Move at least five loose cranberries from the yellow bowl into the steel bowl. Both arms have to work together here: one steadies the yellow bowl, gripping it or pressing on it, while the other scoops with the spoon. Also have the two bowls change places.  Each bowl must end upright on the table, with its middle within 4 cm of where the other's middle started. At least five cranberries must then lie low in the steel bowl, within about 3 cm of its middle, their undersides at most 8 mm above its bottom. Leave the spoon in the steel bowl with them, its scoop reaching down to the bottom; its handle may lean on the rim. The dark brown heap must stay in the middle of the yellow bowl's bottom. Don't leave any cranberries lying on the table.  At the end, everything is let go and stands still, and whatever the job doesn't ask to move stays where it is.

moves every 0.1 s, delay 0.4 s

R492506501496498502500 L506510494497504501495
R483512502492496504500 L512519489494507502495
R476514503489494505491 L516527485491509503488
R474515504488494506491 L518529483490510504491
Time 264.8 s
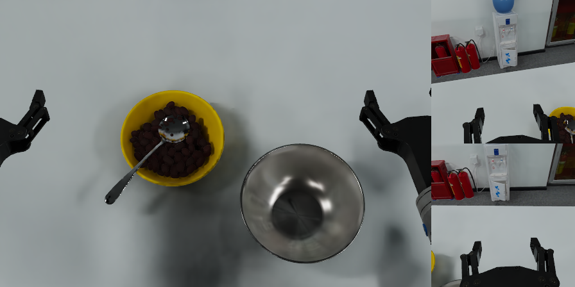C567 R556671337489530595599503511072e565660194 L441670339514525596599500485072e426662196

R478511504491495505494 L515525485492509503494
R478511504491495505493e505504519 L514525485492509503491
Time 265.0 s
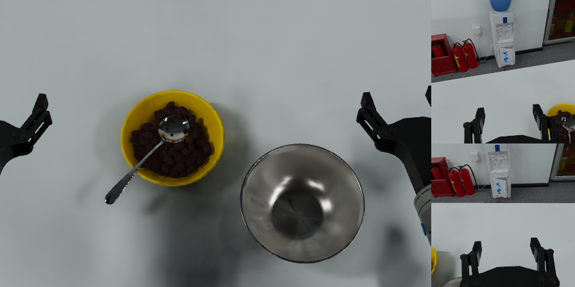C567 R554673338486534593599506513072e565660196 L443673337517528594598501482069e425661195

R476515503489494506494e505504522 L516529484491510504492
R479513504490495505495 L515526485492509503495
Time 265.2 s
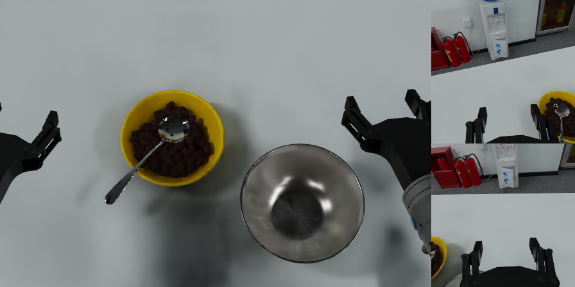C567 R549677338481541589598511516065e565661199 L447679334523535591597502475061e422660194

R479512504490495505493 L515526485492509503491
R475514504489494506494 L516528483491510504491
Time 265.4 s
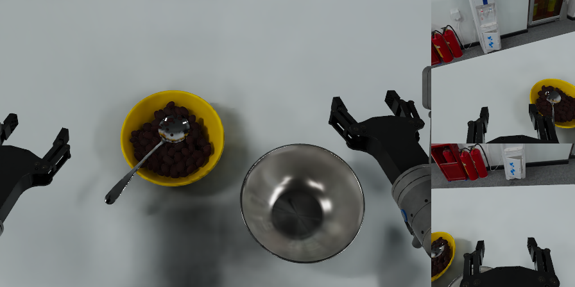C567 R544679339476546585597517518062e565662203 L449683331528540587595502468057e419659194

R478512504491495505500 L515526485492509504494
R476513504490495505493e502501525 L515525486492509503490
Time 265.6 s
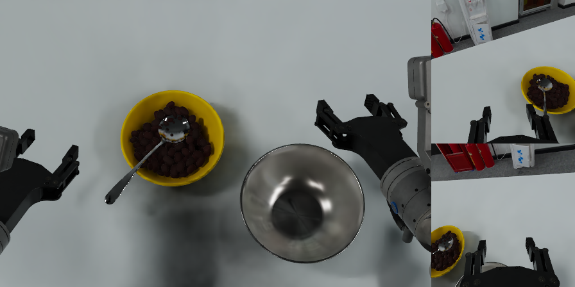C567 R540683339471552581595522520058e566663207 L453689328533546583592502462053e417658194

R472517504487493506493e503500530 L516527485491510503491
R480513504490494504495 L512520489493508503494
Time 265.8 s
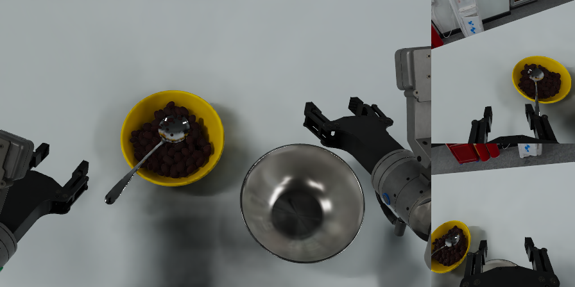C567 R535686340464557574593529523053e565664213 L456696323538553576589502454045e414657195

R479512505490495505493 L508513493496505502500
R472517503487494507494 L506511494497504502500
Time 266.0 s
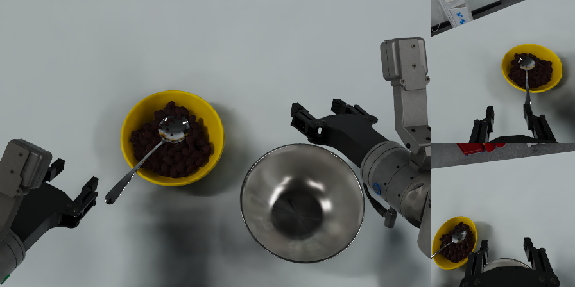C567 R531688340460560570591534523051e565664217 L459699321541557572586501450041e412657197

R479511504491495505500e503497523 L504509495497503501500
R480511504491495505493e506495525 L501503498
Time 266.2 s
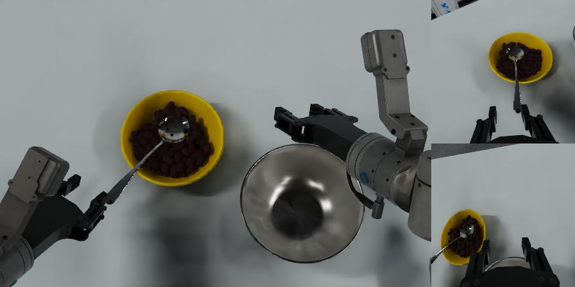C567 R526692341455564563589538524047e565664222 L462704318544561566583500445036e410657198

R480516503489495504494
R481514503491495504500
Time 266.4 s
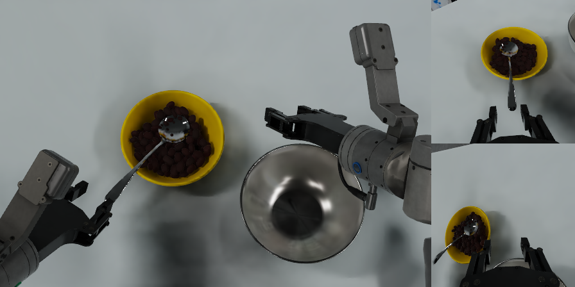C567 R521695342449567555586545524042e564664227 L463706317545563563582500442036e409657199

R482509503493496504493
R486509502493497503494
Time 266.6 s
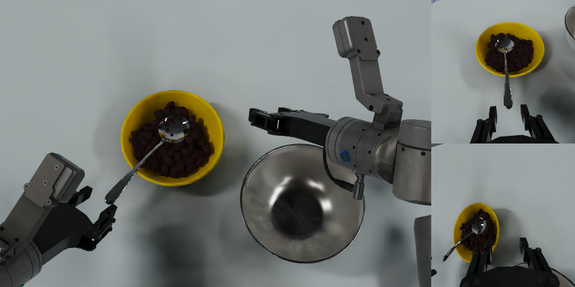C567 R517697342445568549583550524039e564663232 L463707316545564562581499441036e409657200

R489508502494497502500e508492519
R492507502495497501500
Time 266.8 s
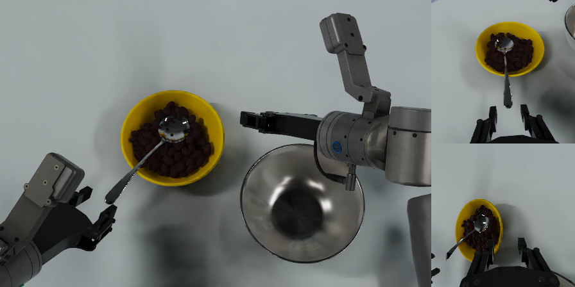C567 R513700343441569542581555523036e565662236 L463707316545564562581499441036e409657200

R494506502496498501500
R494504501497498502500
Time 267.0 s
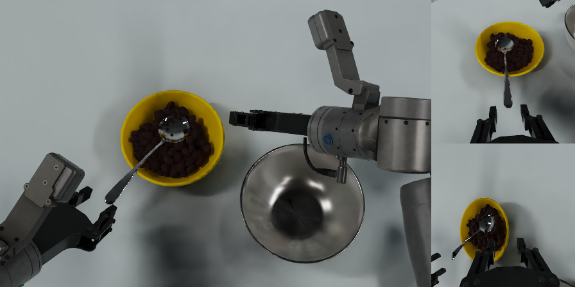C567 R509702343437569536578559522030e566660241 L463707316545564562581499441036e409657200

R493504500497498501500e508494511
R494504501497498501500e510493512
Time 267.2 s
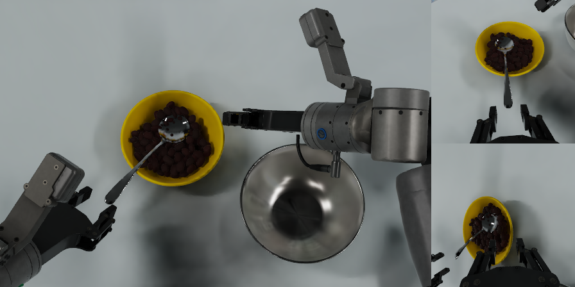C567 R508704344437570534577560521030e566659243 L463707316545564562581499441036e409657200

R496505502497498500500
R496504501
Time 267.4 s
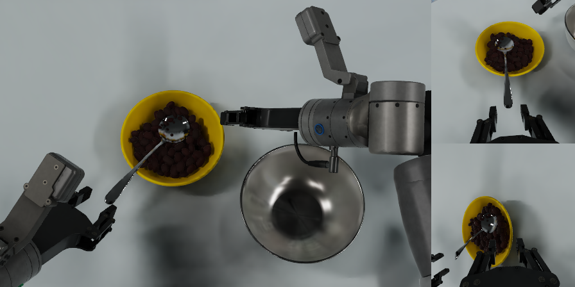C567 R507705344435569531576562521030e567658245 L463707316545564562581499441036e409657200

R497501500
R498500499e506497503
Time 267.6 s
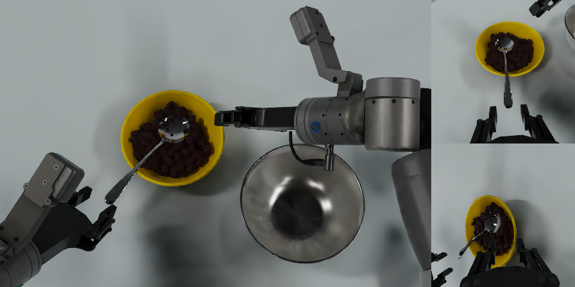C567 R505705344434569529575563521030e568657247 L463707316545564562581499441036e409657200

Re506497503
R502502500
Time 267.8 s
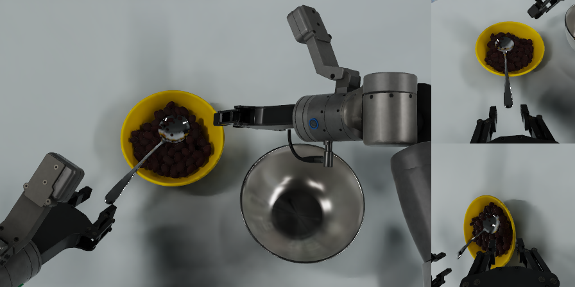C567 R505706344434570527575563520030e569656249 L463707316545564562581499441036e409657200

hold
hold
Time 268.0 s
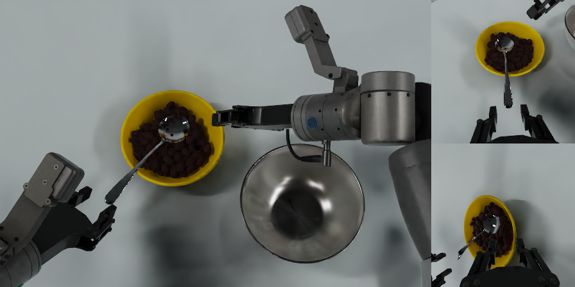C567 R504706344433569527574564520030e570656249 L463707316545564562581499441036e409657200

hold
hold
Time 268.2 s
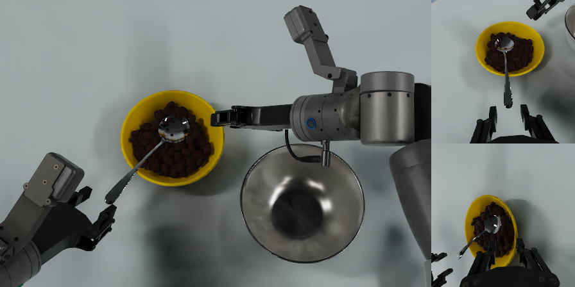C567 R504706344433569527575564520030e570656249 L463707316545564562581499441036e409657200

hold
hold
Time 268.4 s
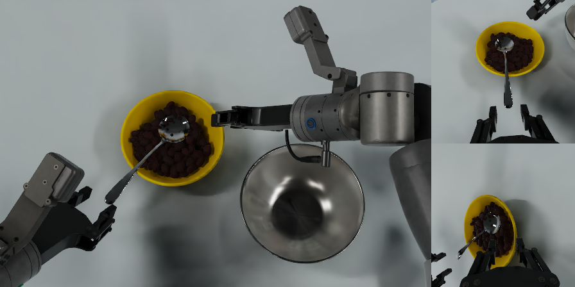C567 R504706344434570527575563520030e570656249 L463707316545564562581499441036e409657200

R498506502 L503505505
R495512504 L507509510
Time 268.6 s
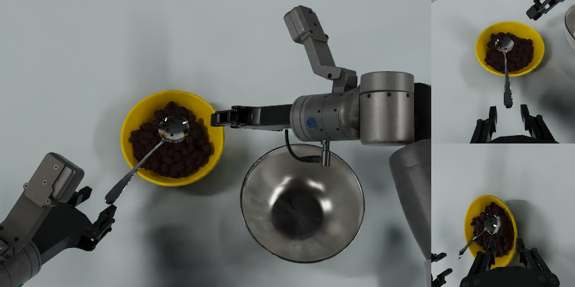C567 R504706344433570527575563520030e570656250 L463707316545564562581499441036e409657200

R494516504499500500493 L510511512500501500500
R493514504499500501493e504493511 L509510511
R494512503e506493510 L507508509
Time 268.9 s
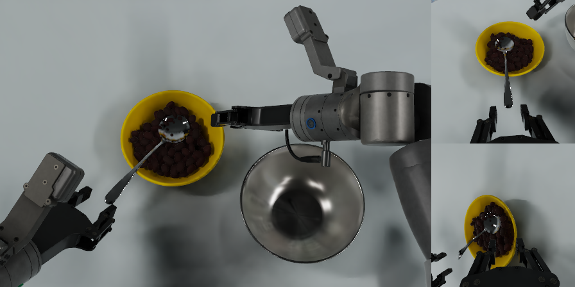C567 R504708345434570527575563520030e570655250 L464708317545564562581499441036e409657201

R499510502 L506506506
R498507501500499499495 L505505505501501500492
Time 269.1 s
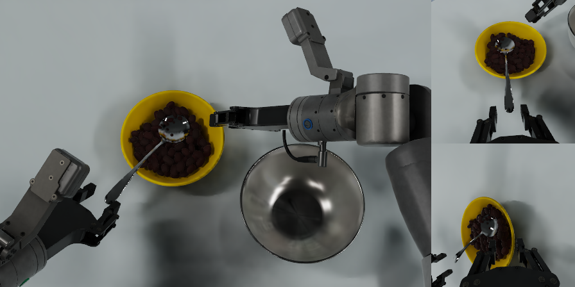C567 R503710345434570527575564520028e570655252 L465710319546564562581499441036e410658203

R498506502500499500495 L504505505501501500492
R496506502 L504506505500501500495
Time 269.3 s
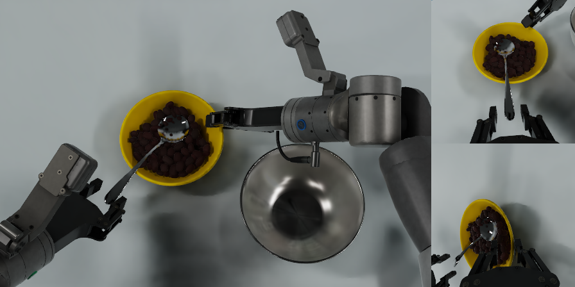C567 R502713346433569527574564519024e571654253 L466711321546564561580499440036e411659205

R497506502 L505505505
R497503501 L504504503
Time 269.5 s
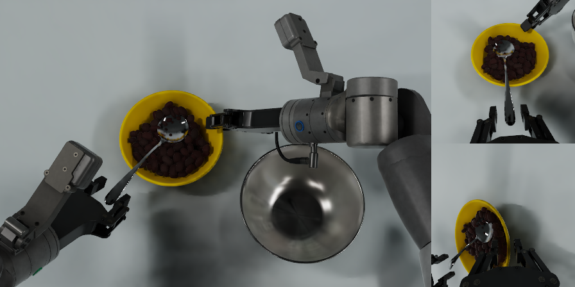C567 R502714347433570527574564520022e571653254 L467712322546564562580500440033e411660206

R498502500500500500491e506496503 L503503502500500500491
R498501500501500500491e507496503 L502502501500500500491
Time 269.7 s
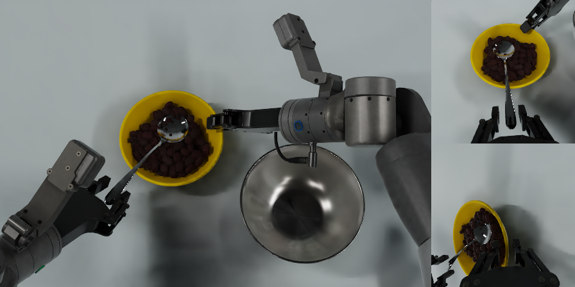C567 R501716347433569527574564520019e571652256 L468713323547564561580500440029e412660208

R501502500501500498492 L502501501500500500489
L502501500500500500494
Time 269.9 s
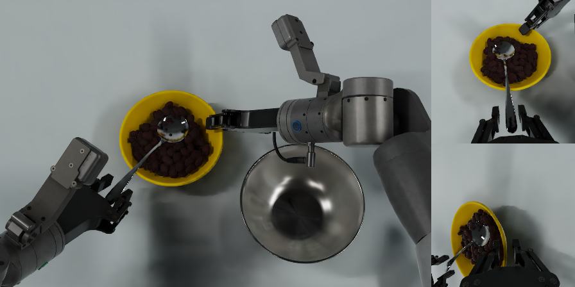C567 R501716347433569526574564520019e571652256 L469714324547564561580500439029e412660208

R498500499 L501501500500500500493
hold
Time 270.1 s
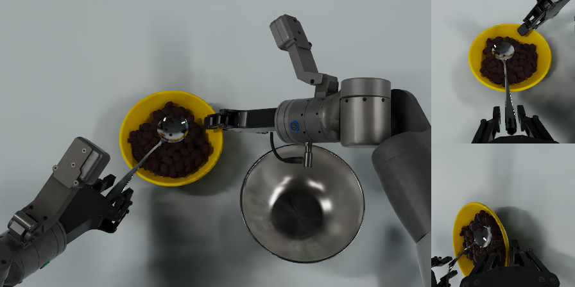C567 R500716347433569527574564520012e571652256 L469714324547564561580500439021e412661209

Re504496503 L501502500500500500493
Re505496504 L501502500500500500493
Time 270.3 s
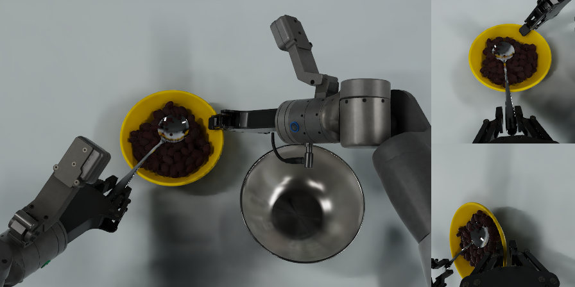C567 R500716348434570527575563520008e572651257 L469714324547564561579500439016e412661209

R501501500500499499493 L500501500500500500486
R500500501500500500493 L500501500500500501486
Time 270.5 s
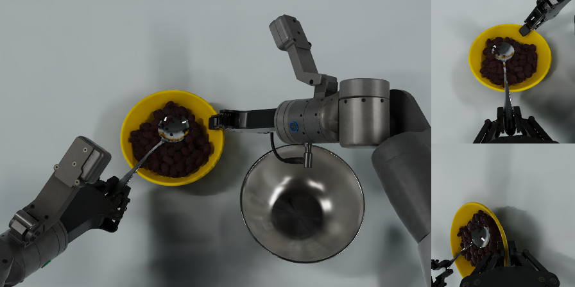C567 R500716347433570527575563520007e572651257 L469714324547564561579500439015e413661209

L500501500500500501486
hold
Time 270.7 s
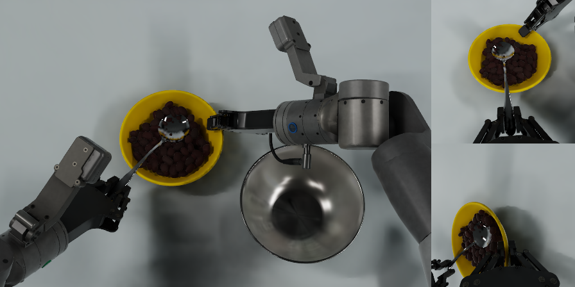C567 R500717347433570527575564520006e573651257 L469714324547564561579500439014e413661209

hold
hold
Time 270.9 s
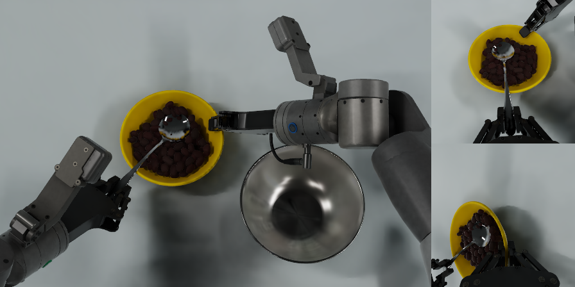C567 R500717347433570527575563520005e573651257 L469714324547564561579500439014e413661209

hold
R499499498498498500496 L495498500498505501490
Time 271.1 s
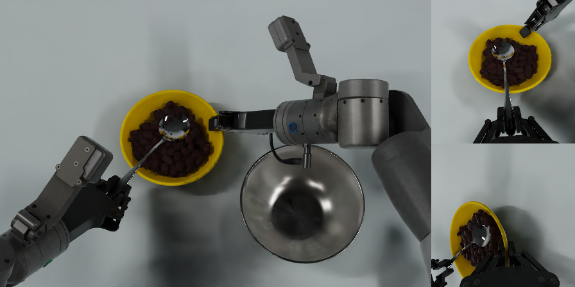C567 R500717347433570527575564520005e573651257 L469714324547564561579500439014e413661209

R499498495496496499496 L490495500498511503490
R498497493495495498496 L482493503498515505490
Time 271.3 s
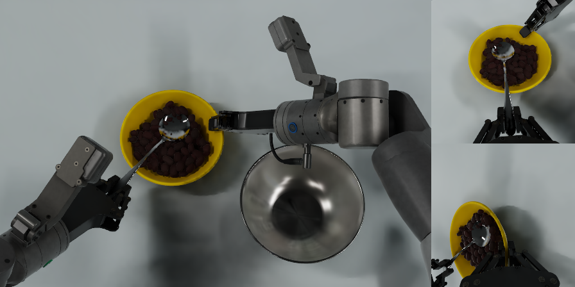C567 R500717347433570527575564520005e573650257 L469714324547564561580500439014e413661209

R496497491494494498496 L480492504499517506490
R495496491494493498496 L479493507500518505490
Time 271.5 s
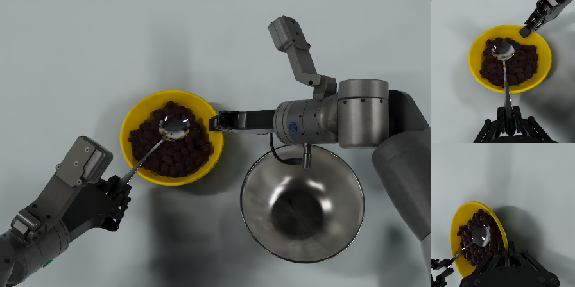C567 R500717347433570526574564520005e573650258 L470714324548564559578499437014e411660211

R494496492494493498496e499485518 L481494508501518503490
R494496492494493498496e499484519 L482496509502518501490
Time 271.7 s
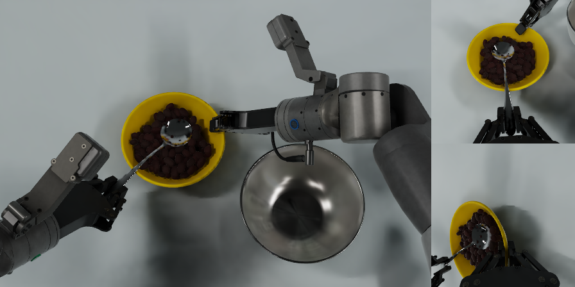C567 R500716345434572519575563520005e573648260 L466713324554568550568501427014e404657216

R497497492495493496496 L484498509503519500490
R496498492494494497496 L485501510504518499490
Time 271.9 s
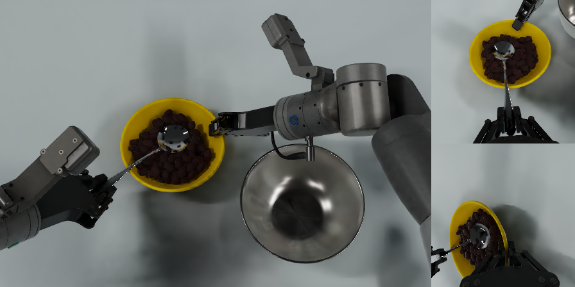C567 R500716344434574514575563521005e572647263 L463712324557569544560502420014e400654220

R494498491494493497496 L486502511504518498490
R495498493495493497496e492482518 L489504510504517497490
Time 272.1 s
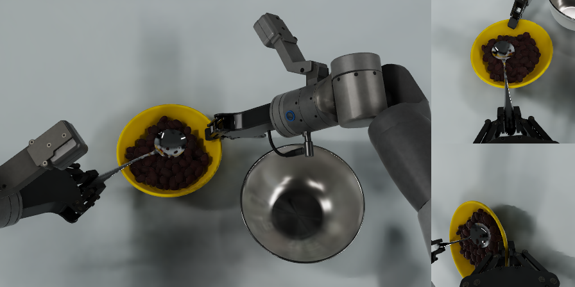C567 R499716342434575508575563521005e572644266 L460711325562569537549502413014e396651225

R495498493495494497496e492482518 L491504511505516497490
R498499496497496497496 L497503506504512497490
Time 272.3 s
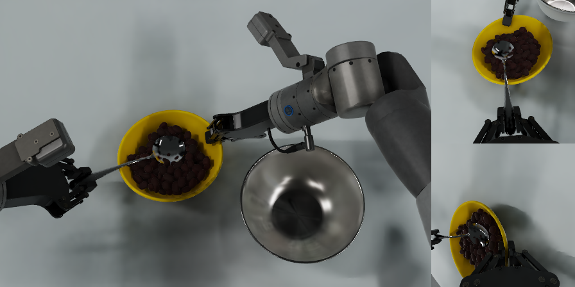C567 R498716340436577500575562522004e570641270 L457712326569567527533504406014e395649232

R497499498499498499496 L501501503503508497490
R498499498 L505499497503505497490e495493506
